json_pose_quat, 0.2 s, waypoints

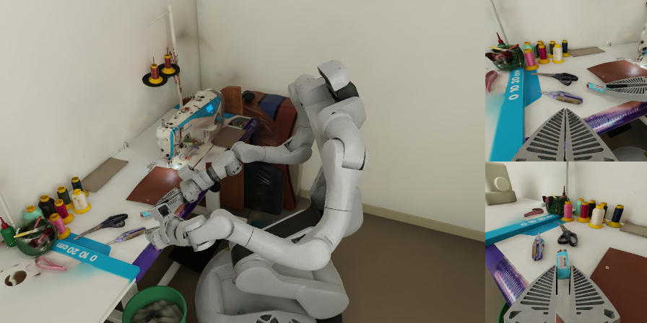R 447 -106 37, 87 15 -46, 17 -99 -1, 23. L 477 87 95, 52 -64 -56, -78 -63 0, 0. Base. Camera 307 1094 1057, -13 -81 -56, -99 16 0
{"right": {"position": [0.447, -0.106, 0.037], "rotation": [0.047, -0.851, -0.071, -0.518], "gripper": 0.023}, "left": {"position": [0.477, 0.087, 0.095], "rotation": [0.201, 0.796, -0.383, 0.424], "gripper": 0.000}, "base": [0.000, 0.000, 0.000]}

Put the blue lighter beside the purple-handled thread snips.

{"right": {"position": [0.453, -0.103, 0.034], "rotation": [0.050, -0.850, -0.072, -0.519], "gripper": 0.000}, "left": {"position": [0.477, 0.086, 0.095]}}
